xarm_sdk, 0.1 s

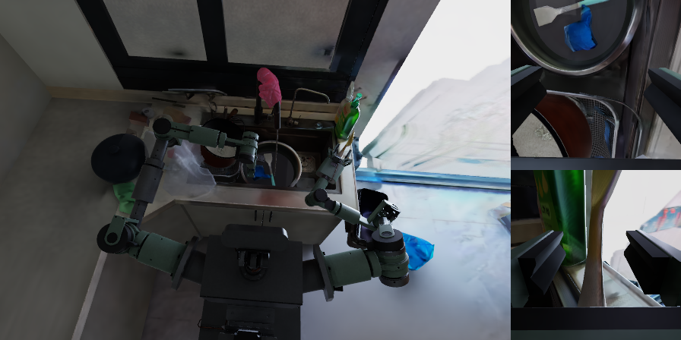R 593 -395 305, 86 -50 -3, -50 -86 0, 51. L 469 44 305, 21 0 -98, -98 0 -21, 74. Camera -178 -9 1439, 48 3 -88, 7 -100 1
right.set_servo_cartesian([592.7, -394.9, 304.6, 169.7, -88.4, -19.9])
right.set_gripper_position(577)
left.set_servo_cartesian([468.7, 44.2, 304.8, -167.8, 0.1, -90.2])
left.set_gripper_position(839)

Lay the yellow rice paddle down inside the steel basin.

right.set_servo_cartesian([594.7, -395.7, 305.2, 171.3, -88.3, -21.6])
right.set_gripper_position(592)
left.set_servo_cartesian([440.3, 61.6, 324.6, -167.5, 0.1, -90.0])
left.set_gripper_position(850)
